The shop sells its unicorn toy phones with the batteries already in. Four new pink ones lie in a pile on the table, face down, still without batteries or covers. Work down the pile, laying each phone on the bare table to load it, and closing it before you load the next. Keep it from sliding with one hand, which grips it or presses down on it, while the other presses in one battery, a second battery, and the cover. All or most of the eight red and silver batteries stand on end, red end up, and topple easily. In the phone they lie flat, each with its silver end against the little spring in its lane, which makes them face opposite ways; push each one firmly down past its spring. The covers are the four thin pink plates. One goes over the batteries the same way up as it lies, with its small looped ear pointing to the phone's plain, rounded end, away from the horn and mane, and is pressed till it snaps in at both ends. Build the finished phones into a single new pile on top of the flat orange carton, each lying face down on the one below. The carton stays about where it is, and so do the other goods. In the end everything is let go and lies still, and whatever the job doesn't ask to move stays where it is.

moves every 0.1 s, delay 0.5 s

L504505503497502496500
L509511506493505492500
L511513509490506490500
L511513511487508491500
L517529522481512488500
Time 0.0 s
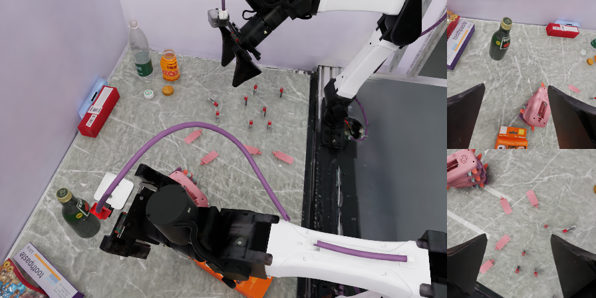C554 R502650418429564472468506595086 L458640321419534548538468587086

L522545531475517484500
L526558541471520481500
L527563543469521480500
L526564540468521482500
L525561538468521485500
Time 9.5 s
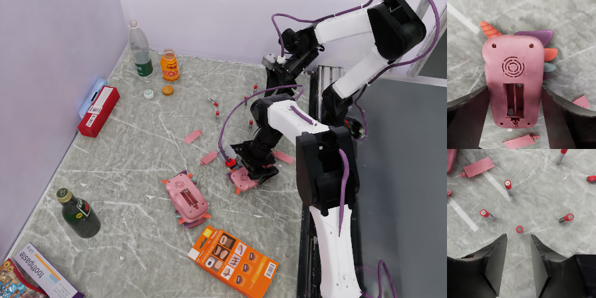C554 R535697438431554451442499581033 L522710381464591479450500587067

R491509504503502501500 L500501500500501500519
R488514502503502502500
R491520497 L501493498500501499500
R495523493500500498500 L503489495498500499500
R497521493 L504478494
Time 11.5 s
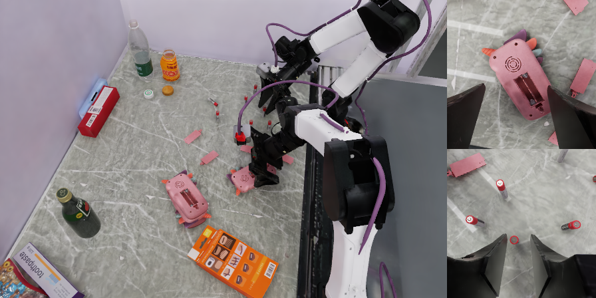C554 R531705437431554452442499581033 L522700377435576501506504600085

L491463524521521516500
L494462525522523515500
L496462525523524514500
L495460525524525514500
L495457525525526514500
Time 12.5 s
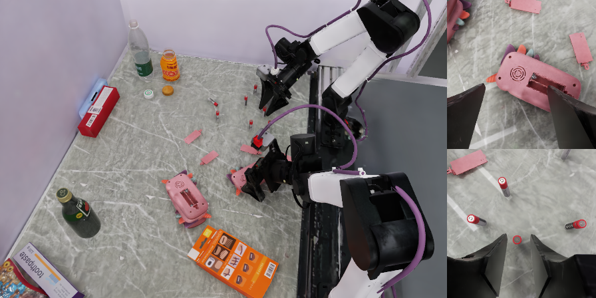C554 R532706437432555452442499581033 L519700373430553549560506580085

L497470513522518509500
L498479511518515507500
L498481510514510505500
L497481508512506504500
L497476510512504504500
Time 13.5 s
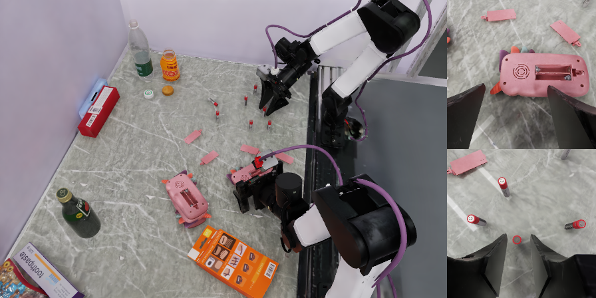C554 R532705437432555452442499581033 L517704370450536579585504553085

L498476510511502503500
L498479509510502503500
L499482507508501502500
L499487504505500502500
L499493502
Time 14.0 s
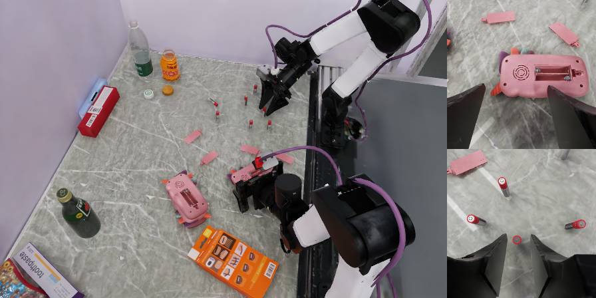C554 R532705437432555452442499581033 L517703370451535580586504551085

L500496501
L500497500
hold
hold
hold
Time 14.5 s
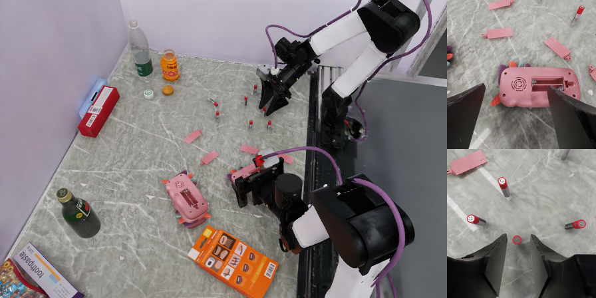C554 R532705437432555452442499581033 L516699372451527583586502550085

hold
L501503499
L501503499
R500500500500500500467 L501501501501500500460
R500500500500500500467 L501499502503500500460
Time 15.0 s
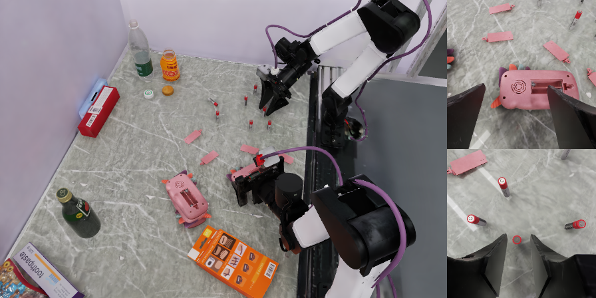C554 R532705437432555452442499581033 L516698373451526583586501550085

R500500500500500500481 L501503502504499501460
R500500500500500500491 L502508501504499501460
R500500500500500500491 L502516500501499500460
R500500500500500500491 L502518499500500499475
R503496498498502497491 L501514499
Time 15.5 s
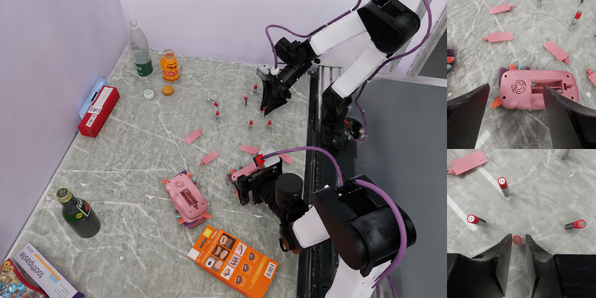C554 R532705437432555452442499581015 L516697373451525583586501550060

R506492497497503494491 L501513499
R504488497499507489491 L501513499500500499500
R501487500502511485491 L501512499
R493487496509513480491 L501509500500500499500
R488488494514515475491 L502509500499500499500
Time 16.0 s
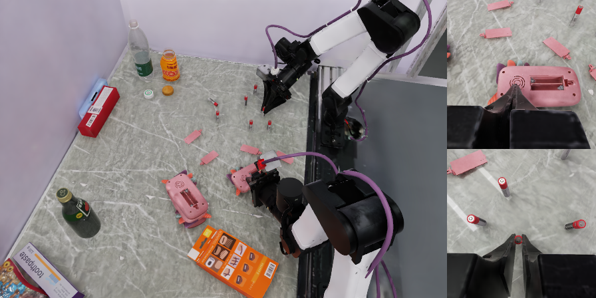C554 R532705437432555452442499581010 L517701372451524584587501550000

R488490484517514471491 L501509499
R489491480518515468491 L501508499
R493490471522514464491 L501508499
R495488463525513460491 L501509499
R500486451527510459491 L501508499
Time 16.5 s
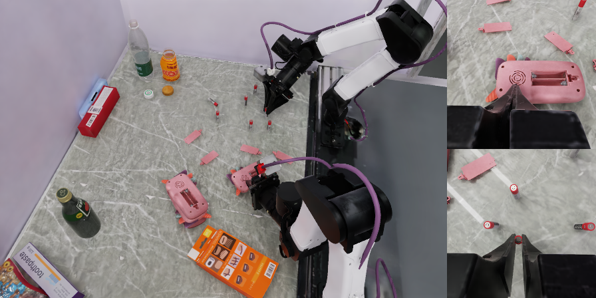C554 R533702432438565455444504583009 L517704372451524584587501550000

R505485445527508459491 L501508499
R505487444525506464491 L501508499
R502491445524504467491 L501508499
R497504455518504476491 L501508498497500498500
R494514463513502484491 L501508498497500498500
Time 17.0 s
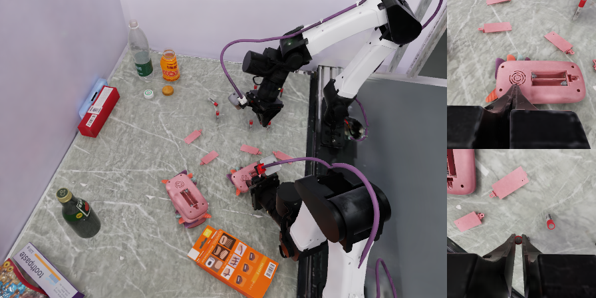C554 R529698413474592471443509582009 L517704372451523584586501550000

R496518479510502490491 L501507498497500498500
R494517486508501494491 L501507498497500498500
R493512493506501497491 L501507498497500498500
R493508497504501498491 L501507498497500499500
R495502500503501500491 L501507498497500499500
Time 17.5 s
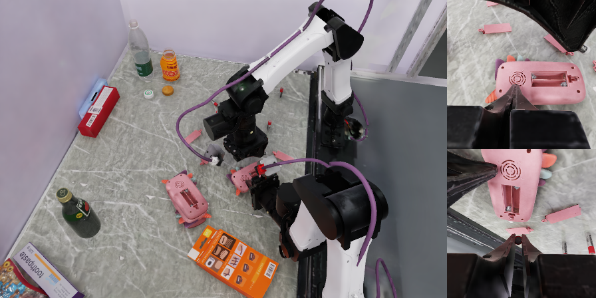C554 R526697385514599493444514582010 L517704372451522584586501550000

R495499501 L501507498497500499500
R495498502503501501491 L501507498
R495499502503501501491 L501506499
R495498502 L501505499
R495499502 L501505499
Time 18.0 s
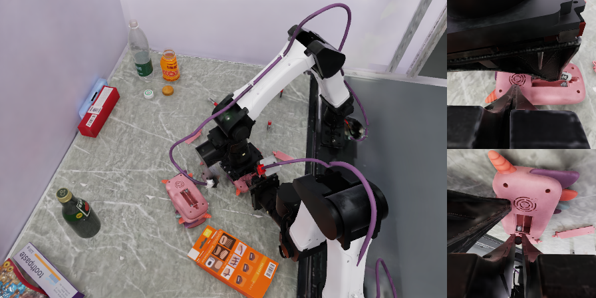C554 R525704380523597499445514583010 L517704372451522584586501550000

R496499502 L501505498
R498500503 L501505498
R499501503 L501505498
L501505498
L501505498
L501505498
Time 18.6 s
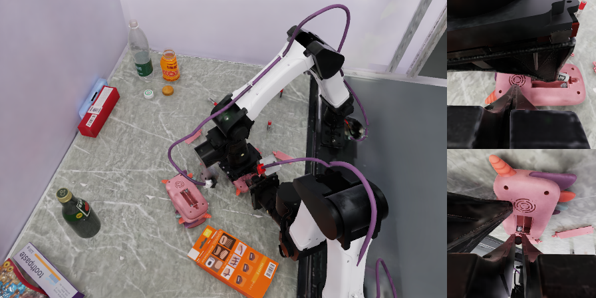C554 R524704379522597499446513583010 L517704373450523584586501551000

L501505498
R500501498 L501505498
R500501498 L501505498
R502503497499499501491 L501505498
R503505496 L501505498
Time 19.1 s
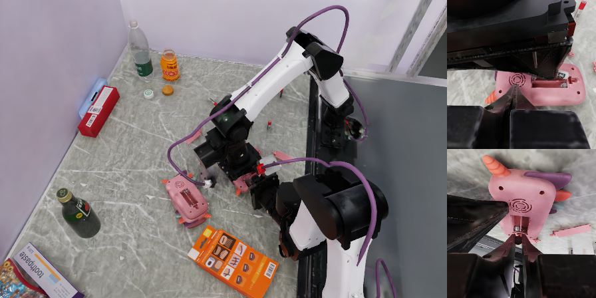C554 R524704380522597501446511583010 L517704373450523584586501551000

R504507496 L501505498
R504508497 L501505498
R504509499 L501505498
R504509500 L501505498
R503508500500499500491 L501505498
R503507500 L501505498
R503506500 L501505498
R503506500 L501505498
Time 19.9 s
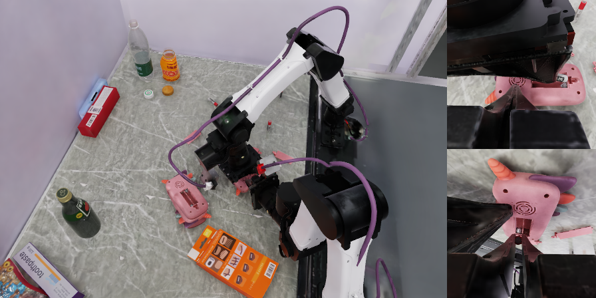C554 R524705379522598501445511583010 L517704373450523584586501551000

R503506500 L501505498
R503506500 L501505498
R502505500 L501505498
R501503500 L501505498
L501505498
L501505498
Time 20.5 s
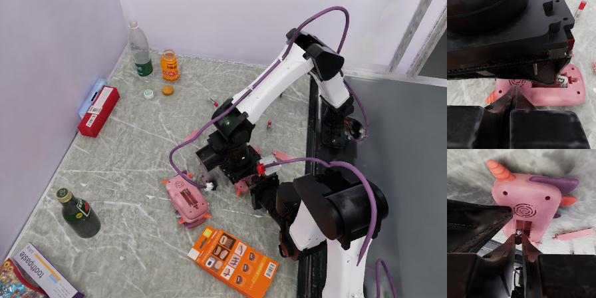C554 R525706379522598502445511583010 L517704373450523584586501551000

L501505498
L501505498
L501505498
L501505498
L501505498
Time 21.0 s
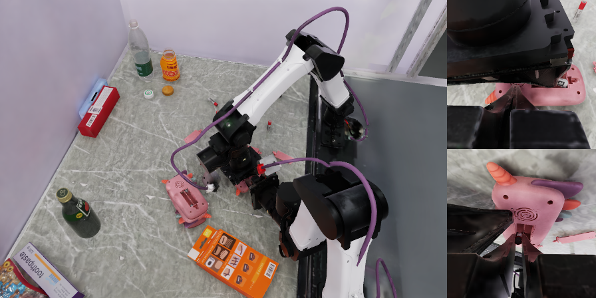C554 R525707379522598502445511583010 L517704373450523584586501551000

R500499500500500499514 L501505498
R500499500500500499507 L501505498
R500499500500500499506 L501505498
L501505498
L501505498
L501505498
L501505498
R493499496496502506500 L501505498
R486501492494503513500 L501505498
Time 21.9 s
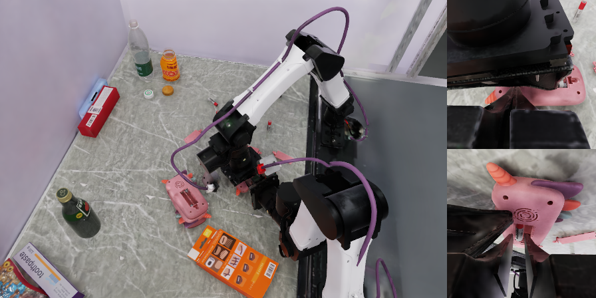C554 R525707379522598502445511583017 L517704373450523584586501551000

R486498492491505520500 L501505498
R488493493488507525500 L501505498
R493491496489507524500 L501505498
R495491497490506522500 L501505498
R496492497493504517500 L501505498
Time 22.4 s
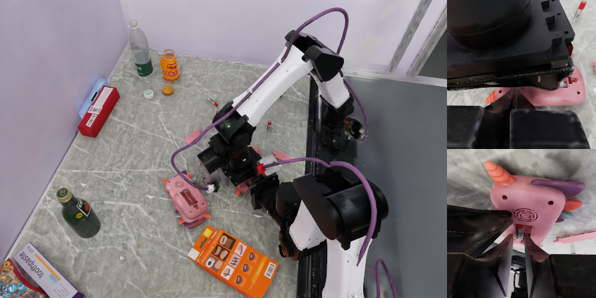C554 R525708379522597502445511583017 L517704373450523584586501551000

R499494498495503512500 L501505498
R496496497497502508500 L501505498
R495497497497502506500 L501505498
R494497497498502506500 L501505498
R495497497498502506500 L501505498
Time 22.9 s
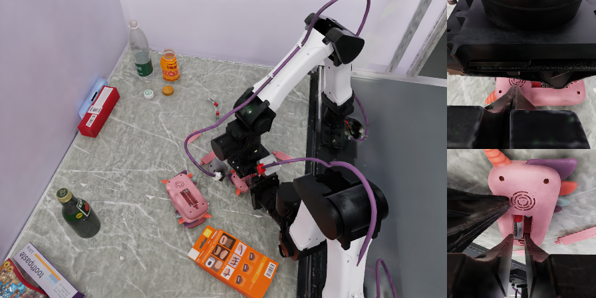C554 R527706381504600493447508585017 L517704373450523584586501551000

R495497497498502505500 L501505498
R496497497498501505500 L501505498
R495496497498501505500 L501505498
R496496498498501504500 L501505498
R497498498 L501505498
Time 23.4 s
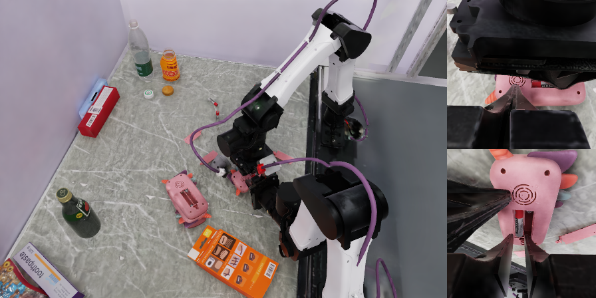C554 R528706381500600492448507585017 L517704373450523584586501551000

L501505498
L501505498
R501502501 L501505498
R501502501 L501505498
R501502501 L501505498
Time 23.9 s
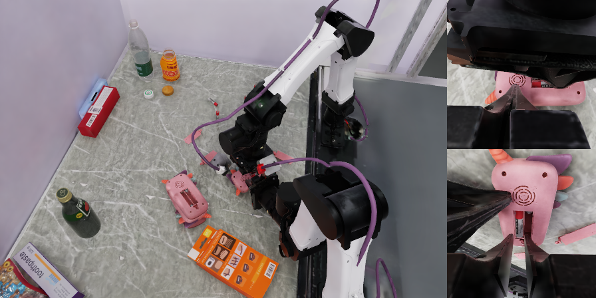C554 R527705380496599490448506585017 L517704373450523584586501551000

L501505498
L501505498
L501505498
L501505498
R501502501501499500484 L501505498
R500502500500499500484 L501505498
R500505500500499500491 L501505498
R499507499 L501505498
R499510499 L501505498
R500512500 L501505498
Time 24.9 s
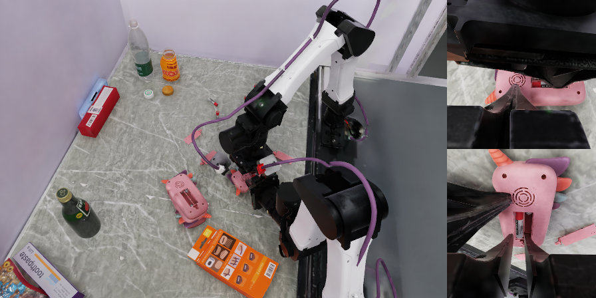C554 R526705380495599489449506586013 L517704373450523584586501551000

R501513501 L501505498
R502513502 L501505498
R503514502 L501505498
R503512502 L501505498
R503511502 L501505498
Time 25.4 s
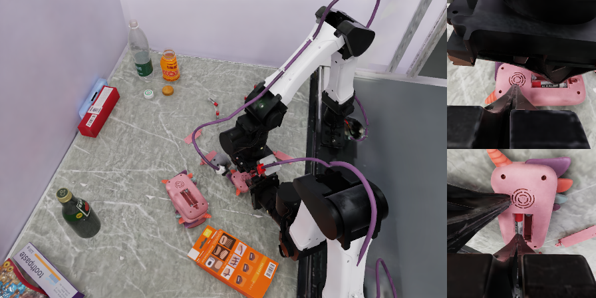C554 R526706380494599489449506586000 L517704373450523584586501551000

R504511503501500499500 L501505498
R504511503 L501505498
R504511503 L501505498
R504511503 L501505498
R504511503 L501505498
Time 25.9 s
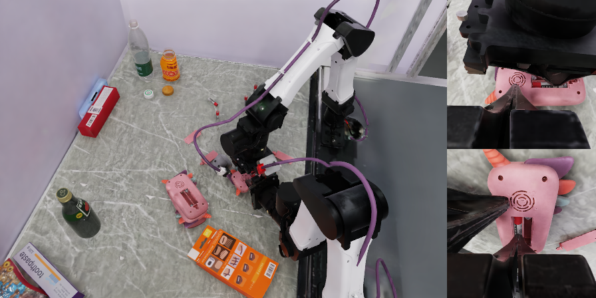C554 R527708380494599489449506586000 L517704373450523584586501551000

R504511503 L501505498
R504511503 L501505498
R504511503 L501505498
R504511503 L501505498
R504511503 L501505498
R504511503 L501505498
R504511503 L501505498
R504511503 L501505498
R504511503 L501505498
R508507505503499496500 L501505498
R511502508504499495500 L501505498
R512491509504499494500 L501505498
R513479510505499494500 L501505498
R512473517506496493500 L501505498
R506467520505494495500 L501505498
R497466540507491493500 L501505498
R493467561511489490500 L501505498
R487472579513491487500 L501505498
R486477587515491486500 L501505498
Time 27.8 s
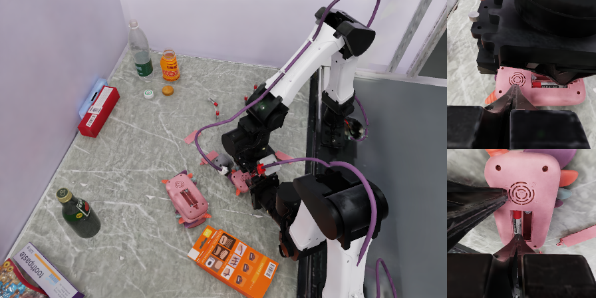C554 R529707382498600492449506586000 L517704373450523584586501551000

R487487579514492487500 L501505498
R487495571512494488500 L501505498
R491502551508495491500 L501505498
R492506535505497494500 L501505498
R496505519503498496500 L501505498
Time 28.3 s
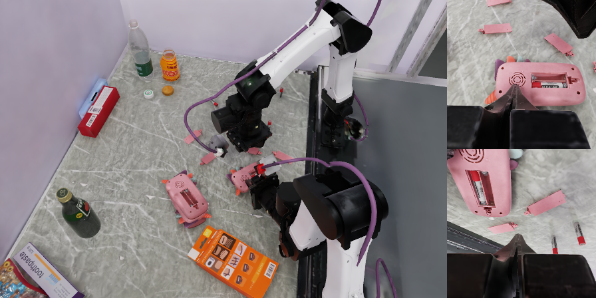C554 R526698399506600501445503583000 L517704373450523584586501551000

R499503511502499496500 L501505498
R499501507 L501505498
R498499506 L501505498
R498498505 L501505498
R498498505 L501505498
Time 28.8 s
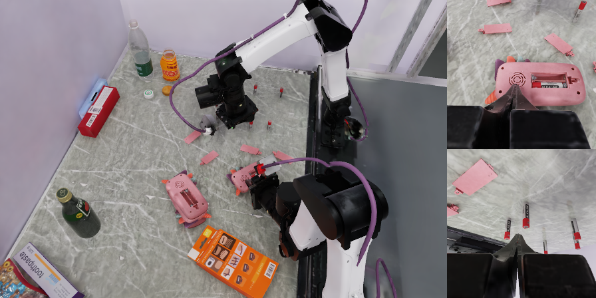C554 R522699421517598512444500583000 L517704373450523584586501551000

R498497504 L501505498
R498497504 L501505498
R498497504 L501505498
R500497503 L501505498
R502498502 L501505498
R503499500 L501505497
R502499500 L501505498
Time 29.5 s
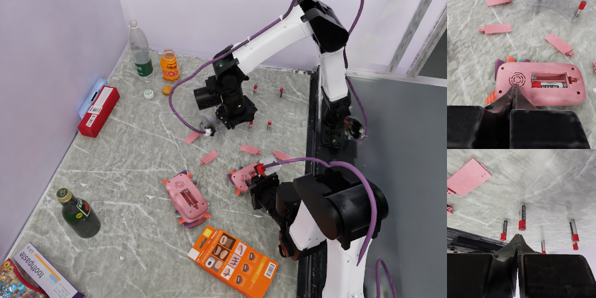C554 R522700422519597513444500583000 L517704373450523584586501551000

L501505498
L501505498
L501505498
L501505498
R497504499500500502532 L501505498
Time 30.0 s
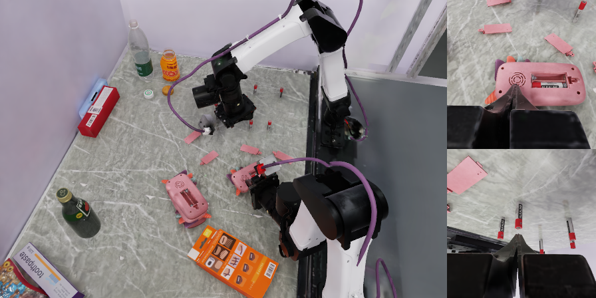C554 R521700423519597513443500582000 L517704373450523584586501551000

R495507499500500503532 L501505498
R496513499500499503526 L501505497
R496518500 L501505498
R500520501 L501505498
R503520501500500500500 L501505498
R504516501500500499500 L501505497
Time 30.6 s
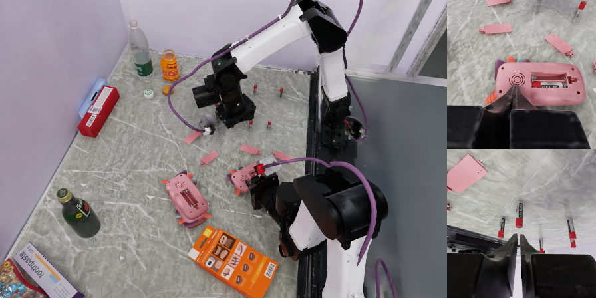C554 R522699423520597513443500582018 L517704373450523584586501551000

R504513501 L501505498
R504510501 L501505498
R504508501 L501505498
R503506501 L501505498
R503506501 L501505498
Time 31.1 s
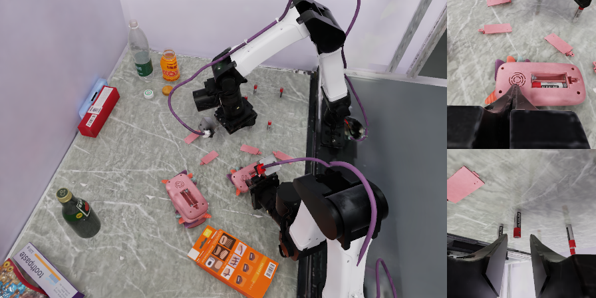C554 R521703423518597513443499582031 L517704373450523584586501551000

R503506501 L501505497
R503506501 L501505498
R503505501 L501505498
R501503500 L501505498
L501505497
L501505498
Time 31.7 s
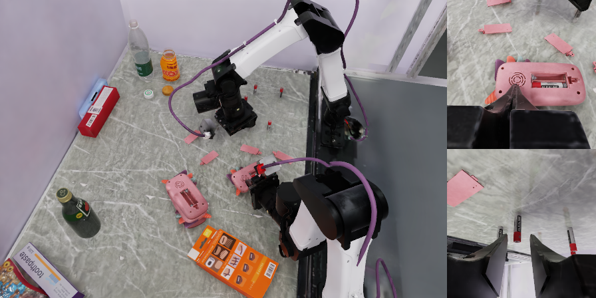C554 R521705423519597513443500582031 L517704373450523584586501551000

L501505498
L501505498
L501505497
R501499500500500499469 L501505498
R501499500500500499469 L501505498
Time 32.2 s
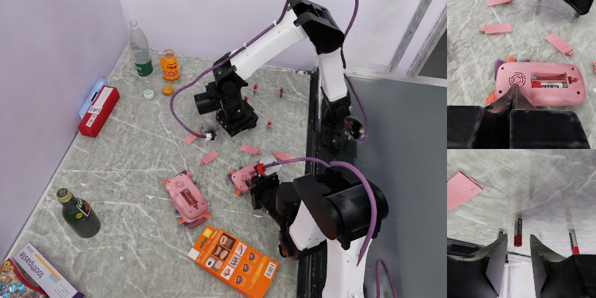C554 R522706424519597513443500582031 L517704373450523584586501551000

R501499500500500499481 L501505498
R500499500500500500491 L501505497
R500499500500500500491 L501505498
R501499500500500500491 L501505498
R502493500500500499491 L501505497
